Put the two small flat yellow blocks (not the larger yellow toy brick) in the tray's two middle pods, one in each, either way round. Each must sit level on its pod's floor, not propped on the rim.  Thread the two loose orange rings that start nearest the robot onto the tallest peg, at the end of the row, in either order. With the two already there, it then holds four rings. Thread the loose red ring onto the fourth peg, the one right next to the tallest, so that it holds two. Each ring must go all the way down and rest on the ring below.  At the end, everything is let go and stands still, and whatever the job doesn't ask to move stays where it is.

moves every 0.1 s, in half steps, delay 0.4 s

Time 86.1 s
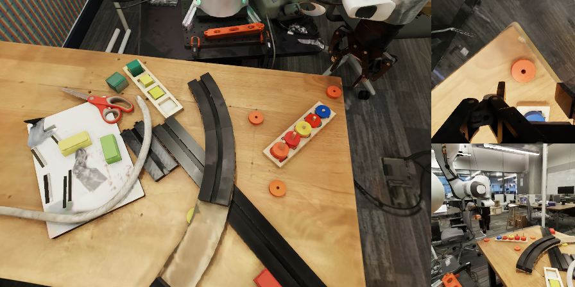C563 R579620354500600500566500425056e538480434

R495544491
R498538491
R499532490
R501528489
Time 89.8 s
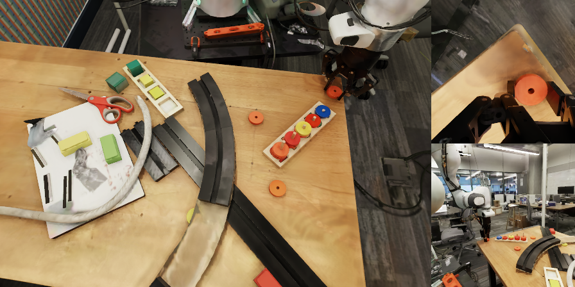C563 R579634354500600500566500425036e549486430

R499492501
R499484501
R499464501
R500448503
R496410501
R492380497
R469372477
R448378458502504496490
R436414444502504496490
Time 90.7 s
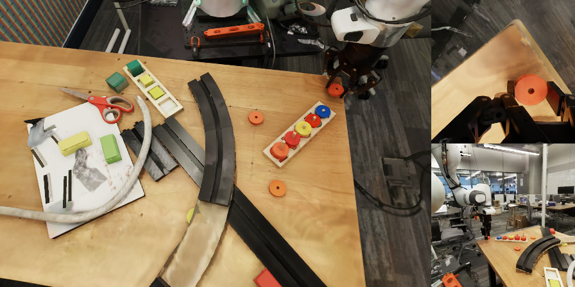C563 R579628352499600500568500427036e544483431

R437444436502506496490
R441466432
R459482443
R459488437
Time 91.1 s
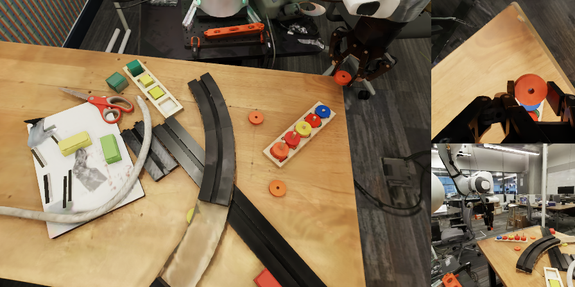C563 R571611347499600500568501426036e532478433

R458490430
R452492420
R461496430
R460498426
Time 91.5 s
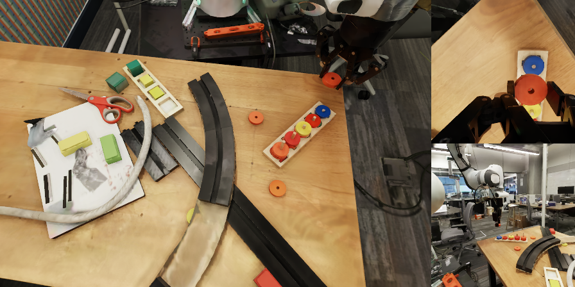C563 R562607339501600501566500425036e526476431

R458498424
R453498416
R465502429
R467502430
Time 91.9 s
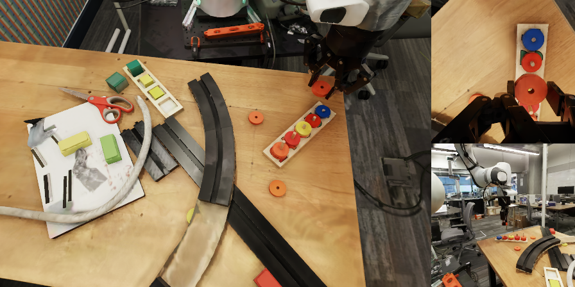C563 R554605332502600501566500425036e527477429

R473504435
R475506436
R479506441
R484508447
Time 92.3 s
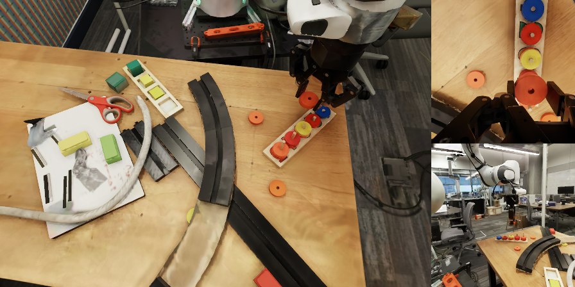C563 R545603323502600501566499425036e530479425

R490508453
R495510459
R498510462
R500510465
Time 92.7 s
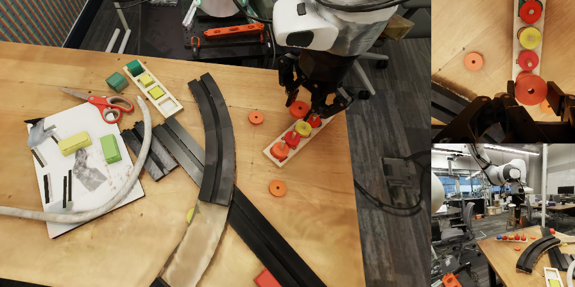C563 R539602317501600501566500425036e531481422

R500510465
R502510466
R503510468
R507512472
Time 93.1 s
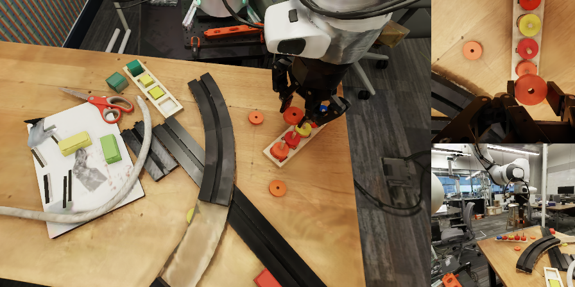C563 R537602314501600501566500425036e533482420

R510512475
R514514479
R514514482
R514514482
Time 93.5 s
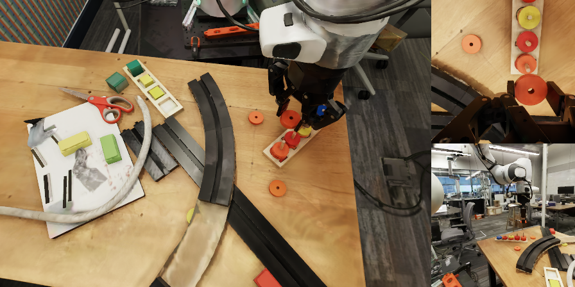C563 R535602312501600501566500425036e533483419

R514512482
R511512482
R505508487
R502504493
